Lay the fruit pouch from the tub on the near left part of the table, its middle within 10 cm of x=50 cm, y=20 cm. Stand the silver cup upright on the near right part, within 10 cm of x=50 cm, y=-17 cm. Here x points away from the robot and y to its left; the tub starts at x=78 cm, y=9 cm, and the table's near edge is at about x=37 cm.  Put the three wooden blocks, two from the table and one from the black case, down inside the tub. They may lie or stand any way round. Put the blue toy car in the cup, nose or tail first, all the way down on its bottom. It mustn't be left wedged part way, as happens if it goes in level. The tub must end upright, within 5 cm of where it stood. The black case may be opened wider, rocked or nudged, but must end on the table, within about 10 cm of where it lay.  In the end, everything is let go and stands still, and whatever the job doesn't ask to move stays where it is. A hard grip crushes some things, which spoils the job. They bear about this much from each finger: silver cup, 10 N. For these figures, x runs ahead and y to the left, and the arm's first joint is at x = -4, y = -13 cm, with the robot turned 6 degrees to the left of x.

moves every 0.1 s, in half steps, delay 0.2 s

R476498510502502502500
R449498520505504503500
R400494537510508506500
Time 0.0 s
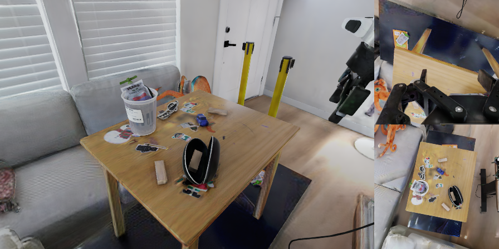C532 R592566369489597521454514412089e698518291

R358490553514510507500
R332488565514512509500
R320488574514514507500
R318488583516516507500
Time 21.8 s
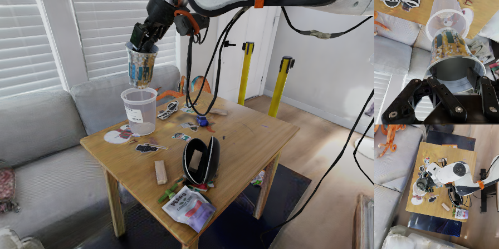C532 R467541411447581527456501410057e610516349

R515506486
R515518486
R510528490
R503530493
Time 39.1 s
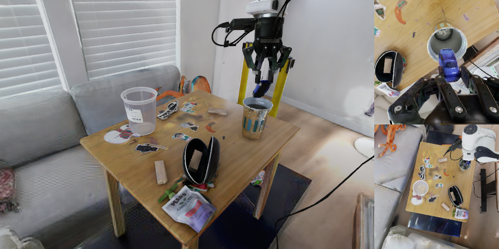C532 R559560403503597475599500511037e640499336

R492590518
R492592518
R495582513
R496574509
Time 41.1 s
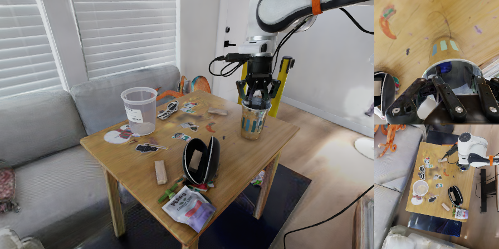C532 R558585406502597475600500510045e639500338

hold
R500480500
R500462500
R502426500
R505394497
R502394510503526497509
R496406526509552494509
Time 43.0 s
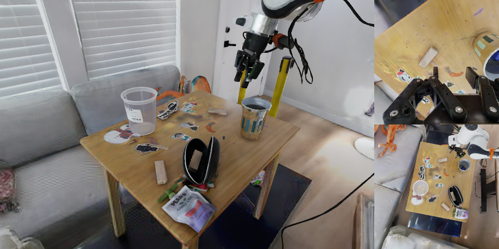C532 R548578435477597501512504401054e638501341

R493562524492544508500
R496526511493526506500
R499504504495516505500
R498496502497510503500
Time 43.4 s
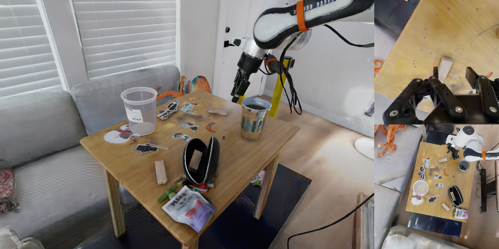C532 R546591440474596505486501401054e636502345

R500496502497508503500
R502496502498508502500
R502496502498506500500
R502498500
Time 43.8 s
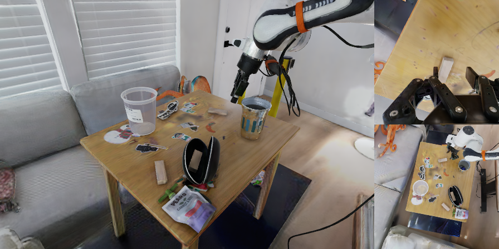C532 R546591440473596505483500401054e636502345

hold
hold
hold
R497500497502500510500
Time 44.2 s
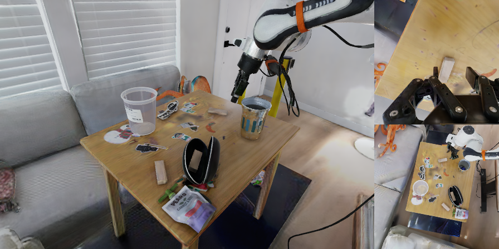C532 R546591440473596505481500402054e636502345

R495504497504500518500
R495512497509500537500
R497520497512498551500
R501528496515498556500
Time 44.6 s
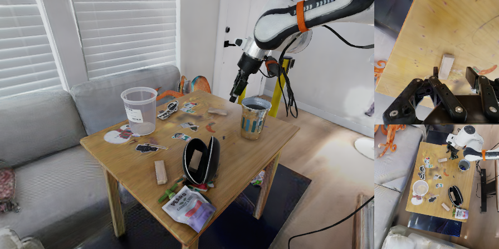C532 R543591441465593506479499402054e637502344

R505534493516498554500
R501546494514498534500
R493556495510498518500
R485558497507496505500
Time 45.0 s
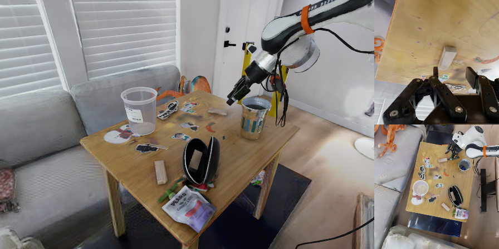C532 R542595441439578511478497402054e639501342

R476558503506496501500
R478550509506496499500
R480544511506496499500
R484528512506496499500
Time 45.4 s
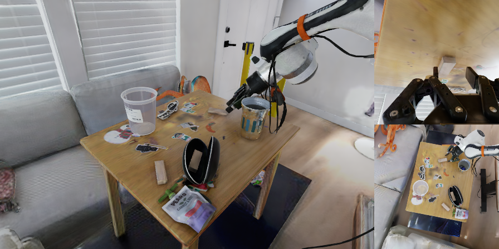C532 R541602439437577512478497402054e637502344

R484516512506496501500
R486508511506496501460
R486506511504496501460
R486506511504496501463
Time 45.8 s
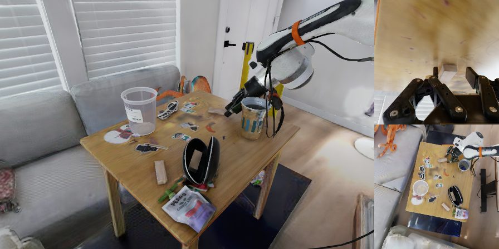C532 R540605439437577512478498402050e636502345

R486506511504496501473
R488506509504496499483
R490508509504496499487
R500490502502498500487
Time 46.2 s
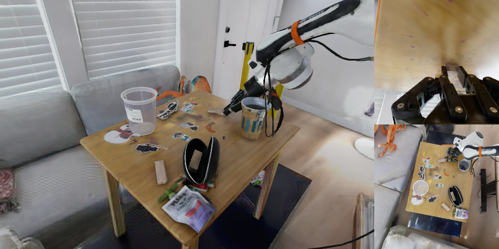C532 R540605440437576512479499402026e636503346

R510472498500500498487
R508434498507492496490
R503398497515486494490
R475362498531472491490
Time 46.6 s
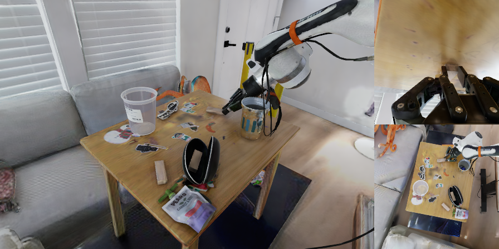C532 R538604442437576513481501402026e636503345

R448342496542460488490
R424340493549450483490
R414346493553446480490
R408362482558440474490
